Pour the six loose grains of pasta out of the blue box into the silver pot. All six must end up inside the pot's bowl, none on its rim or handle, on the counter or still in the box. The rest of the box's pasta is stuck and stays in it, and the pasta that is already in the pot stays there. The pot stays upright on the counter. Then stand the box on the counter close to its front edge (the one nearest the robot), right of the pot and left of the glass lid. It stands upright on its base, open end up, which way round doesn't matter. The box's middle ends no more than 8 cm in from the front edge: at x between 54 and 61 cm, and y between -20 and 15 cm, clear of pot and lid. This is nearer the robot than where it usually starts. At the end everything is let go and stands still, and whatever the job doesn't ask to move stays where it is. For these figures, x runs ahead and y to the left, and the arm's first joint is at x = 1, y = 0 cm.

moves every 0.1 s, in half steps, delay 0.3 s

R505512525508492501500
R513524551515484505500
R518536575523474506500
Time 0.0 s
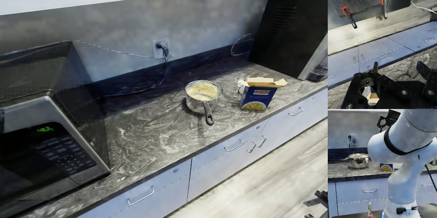C540 R612546303471596503406472482088e662483184

R524546586525470507500
R522544579523472506500
R519544581526470505500
R518544585528468505500
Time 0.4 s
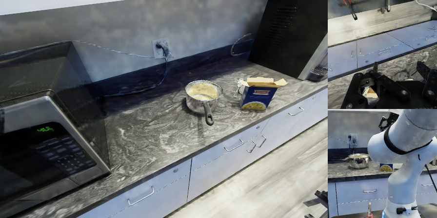C540 R614549309468594508408471473088e662481187

R517540581526470505500
R519544581526470505500
R518546585526470505500
R517542581526470505500
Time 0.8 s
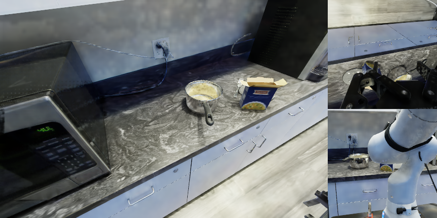C540 R617555321462591515414472458088e665477195

R516544585526470505500
R516544588527470507500
R515536584523474506500
R516540587523474506500
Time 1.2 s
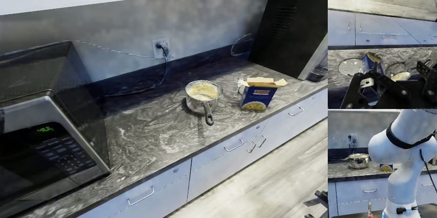C540 R620562332457588521422476443088e668474205

R516542588525474507500
R514534578522478504500
R515540580522476504500
R516542585524476504500
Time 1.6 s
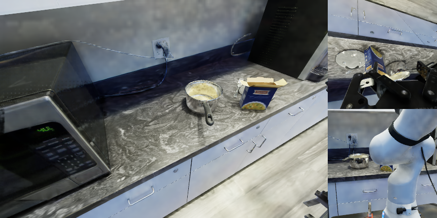C540 R622568341452584525430480432088e672473215

R513530572520480504500
R515532572520480504500
R513530570520480504500
R514530568520482504500
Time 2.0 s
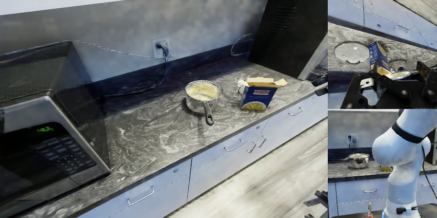C540 R624576352445579528440486421088e676473229

R511526561519484506500
R508520554517486505500
R503512547515488507500
R500508541513490507500
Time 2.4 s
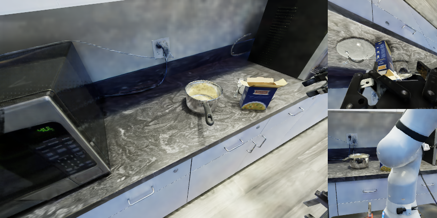C540 R626582360442576529448492415088e679475240

R501504537511492508500
R500504535511494506500
R502504533511494506500
R500504531511494506500
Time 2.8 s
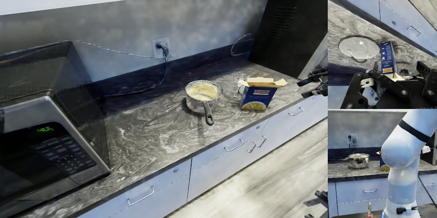C540 R628585364440575529453496412088e682478246

R501504529509492506500
R499500524509494506500
R500498520507496503500
R501496518506496503500
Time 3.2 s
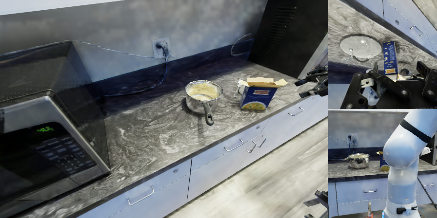C540 R628587367438573530455498411088e685480249

R501498516506498503500
R501498515
R501498515
R500498512
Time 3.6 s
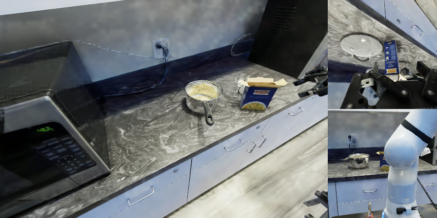C540 R628587368437572530455498411088e686481250

R500498510
R499498506
hold
hold
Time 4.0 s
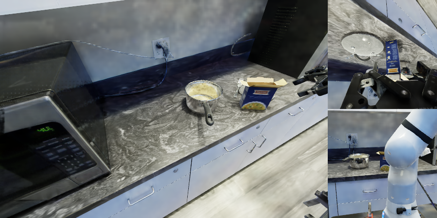C540 R628587369437571531456499410088e687482250

hold
hold
hold
R496506501501494504500
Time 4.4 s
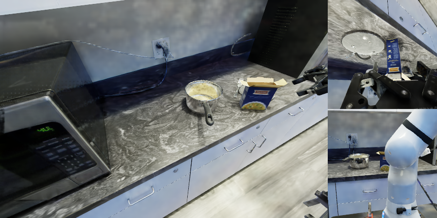C540 R628586370436570531456500410088e689484251

R489514504504486511500
R478522510506478522500
R469526512508470532500
R458528516509466540500
R454532520509464547500
R447538522510468545500
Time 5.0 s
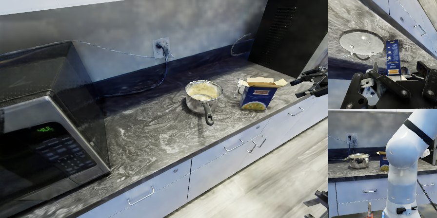C540 R627589371432568529462501408088e692487253

R438534525509474540500
R454528520506482532500
R458516518504490521500
R465508514504494513500
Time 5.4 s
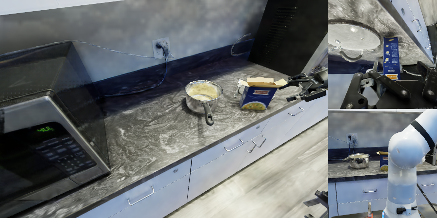C540 R619595372419556518478500402088e700501261

R473504511502496509500
R480500510
R482498511
R486500512
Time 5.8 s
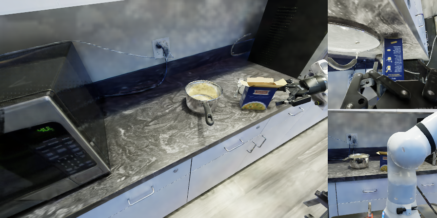C540 R612600374413547514483499401088e704513268

R486500512
R488500512
R488500512
R490498510
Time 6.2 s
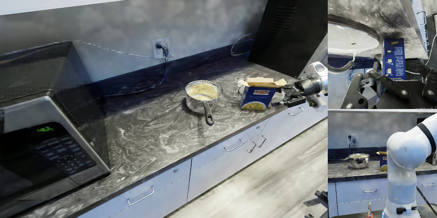C540 R608601375412545514484499401087e704515270

R494496509
R499494508
R502492509
R505492507
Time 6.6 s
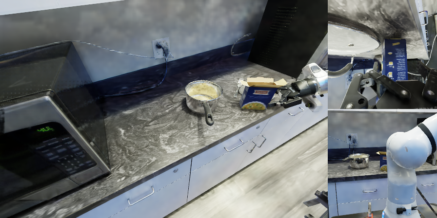C540 R606603375412545514484499401087e704516272

R505492507
R503492505
R500492500
R498494500
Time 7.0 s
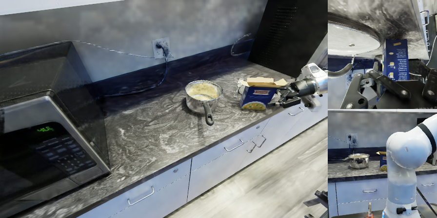C540 R606603376412545514484499401087e704516272

R498494498
R498494498
R498496498
R501498496
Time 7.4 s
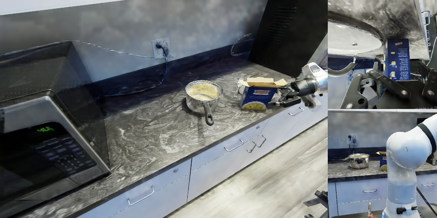C540 R606603376412545514484500401087e704516272

R501498496
hold
hold
hold
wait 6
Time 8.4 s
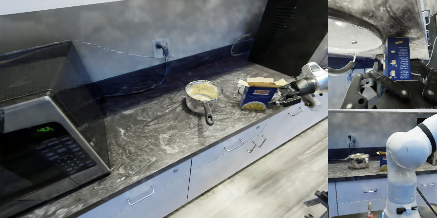C540 R606602376412545514484500401087e704516272

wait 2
R498502498500500500460
R498502500500500500460
R500500500500500500460
R500500500500500500460
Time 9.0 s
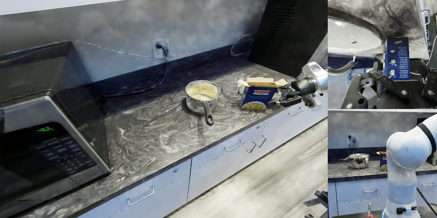C540 R606602376412545514484500401086e704516272

R500500500500500500460
R500500500500500500460
R500502500498500500460
R500502500498500500460
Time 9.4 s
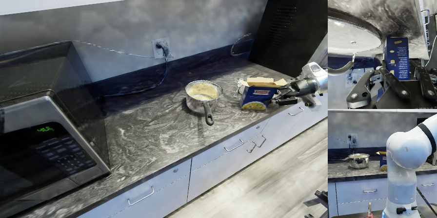C540 R606602376412545514484500401055e704516272

R500500500498500500460
hold
hold
hold
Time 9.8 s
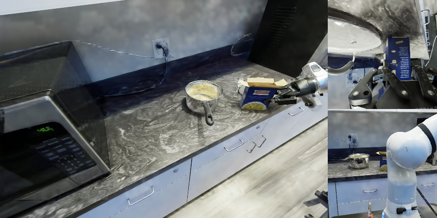C540 R606602376412545514484500401046e704516272

hold
R498468500
R498434500
R479394494492504499490
R466368485484508499490
R442364471472512497490
R426372460464516495490
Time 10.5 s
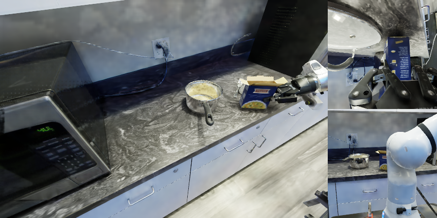C540 R605600376411544514484499401045e704516271

R411386453456520496490
R403400453452522495490
R410424458454524493490
R417446466459524492490
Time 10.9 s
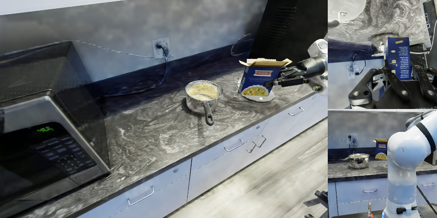C540 R598579375410542513480489403045e703508267

R432464475463522493490
R431476479464524495490
R426480482462526497490
R431484487468524498490
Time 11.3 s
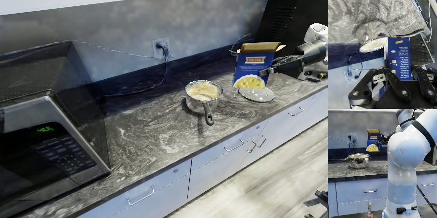C540 R581562367411545509473465410045e694495264

R423488485466522498490
R417490484465524500490
R427494488470522498490
R421496487468522498490
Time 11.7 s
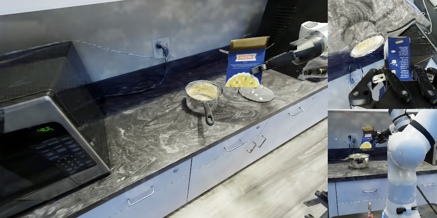C540 R571558362412547508466449421045e688489264

R425498488468522498490
R429498490469522500490
R447498498480518498490
R457498500484516499490
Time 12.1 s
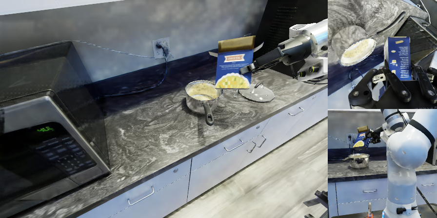C540 R560557358412548507460436434045e682485266

R463496503484516499490
R464494505486516499490
R466494506488514500490
R468494506490512500490
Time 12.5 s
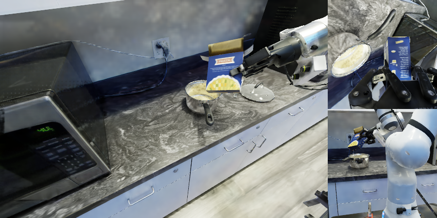C540 R552557355413548506457430443045e677483268

R472494509490512500490
R473494511492512500490
R473492511492512499490
R473492513494512499490
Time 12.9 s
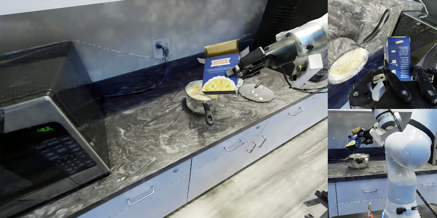C540 R548557354413549505456426450045e675483269

R479492514496510499490
R483492517498510500490
R488490520500508500490
R490490520500508500490
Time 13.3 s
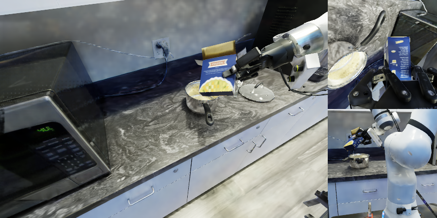C540 R545557352413549505455423455045e674482270

R492490521500508500490
R492492519500508500490
R493494517502506498490
R494498511
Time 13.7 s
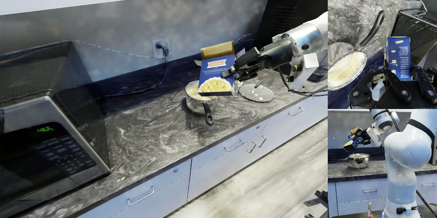C540 R544557352413549505454423456045e673482270

R497500506
R499502504
R504504503
R504502501
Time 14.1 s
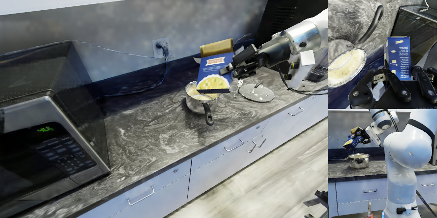C540 R543556354413549508453423457045e671481270

hold
hold
hold
hold
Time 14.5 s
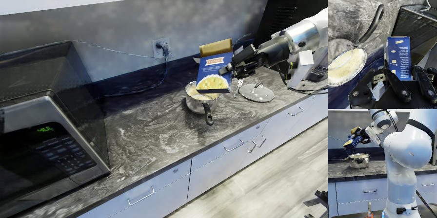C540 R543556354414550509452424457045e670480270

hold
R498502500489502502490
R494506501481506503490
R489510502471508505490
R485510503463510503490
R481510504455514504490
R480510506449516502490
R480512508445518500490
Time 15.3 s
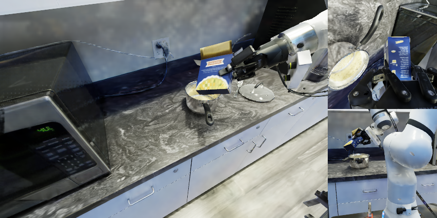C540 R543558355413549507452420464045e669481271

R480512510443518499490
R479510512441518499490
R481508513441518501490
R483502517440516503490
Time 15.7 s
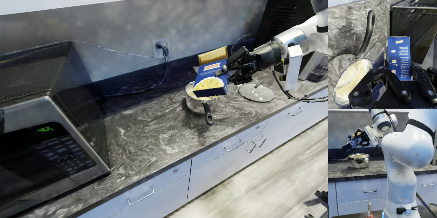C540 R541560356412548503452413488045e666481274

R484496519442516505490
R487490524441514509490
R489484526439514511490
R490474531439512513490
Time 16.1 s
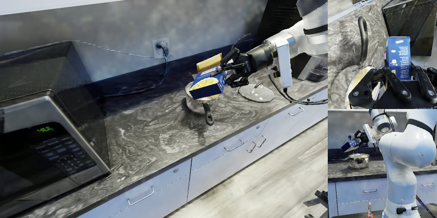C540 R539562358411546497454413516045e662482277

R491468535438512517490
R493460537437508519490
R497456538437506521490
R500456541437504521490
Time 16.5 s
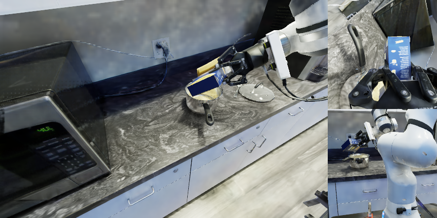C540 R538561362410542492459419541045e660484281

R502458543437502523490
R504466542441498523490
R505474540445496522490
R506482534454494520490
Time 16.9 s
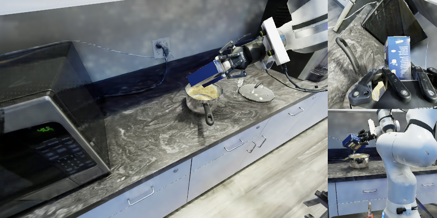C540 R539557367406533487467429561045e661488285

R505486527461492515490
R504488521467492512490
R505490517472492509490
R505492515474492507490
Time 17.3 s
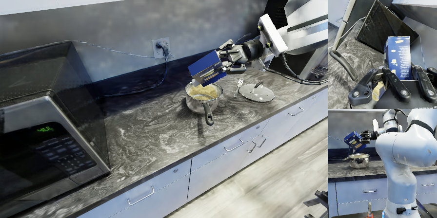C540 R540553373403519482474442578045e664496292

R506492513474490507490
R506494511477490506490
R505494507481492504490
R504494503485492501490
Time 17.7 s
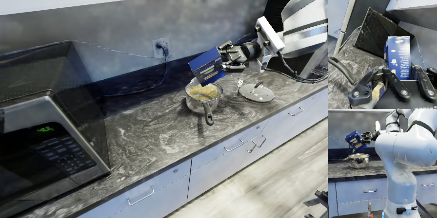C540 R541553377403509479477451584045e665503296

R501494496490492500490
R501494494492492499490
R500494492493492497490
R502494490493492497490
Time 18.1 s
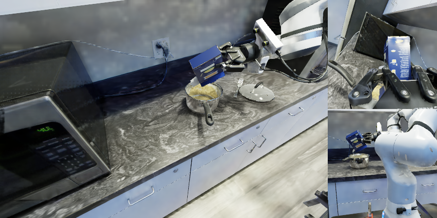C540 R542553379403505478478456587045e665506298

R501494494494494497490
R501496496
hold
hold
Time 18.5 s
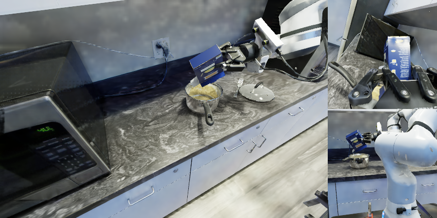C540 R542552379403505476476458587045e665507299

hold
hold
hold
hold
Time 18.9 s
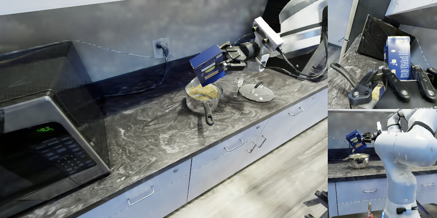C540 R542552378403505474475459588045e665507299

hold
R500500500523500506490
R500500500546498513490
R500498500581496522490
R500496502606496530490
R501494504623496538490
R505494507629496541490
R505494505625496540490
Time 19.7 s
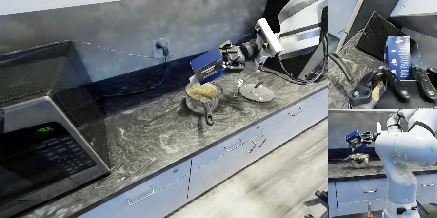C540 R542553378404507473475438574045e665508300

R503492505617498539490
R520498500596498529490
R536504493578498517490
R554510486566498506490
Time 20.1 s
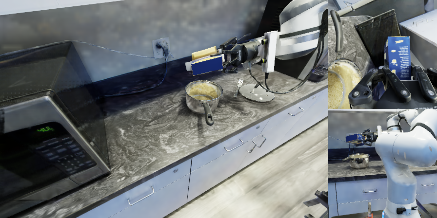C540 R542553378404508472484406530045e669513301

R565514480563498502490
R568514476561496499490
R568518472562496497490
R567522470562496495490
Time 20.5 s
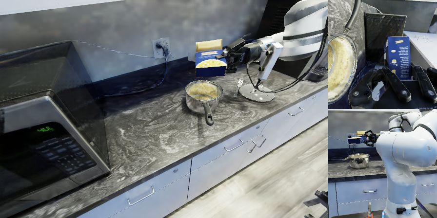C540 R547556379404511473493401485045e674518300

R565524468562496494490
R565526468562496494490
R565528468563496492490
R565532468563496492490
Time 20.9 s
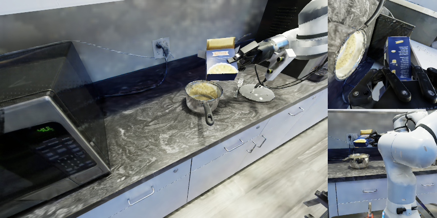C540 R558559378405519475493409459045e681517296

R563534467565496490490
R564538465565496490490
R564540465565496490490
R566544466565496490490
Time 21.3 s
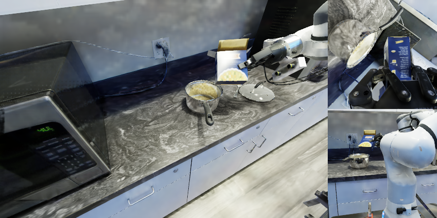C540 R568563377406527479493424435045e688516290

R566548466565496490490
R564554465563496490490
R564556465563494492490
R559560466563494492490
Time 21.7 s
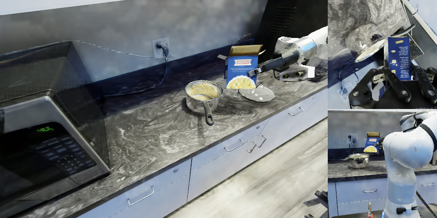C540 R578570375408535486492445417045e695516283

R559564468564494494490
R537548475549496497490
R531554475543496500490
R525556478540496502490
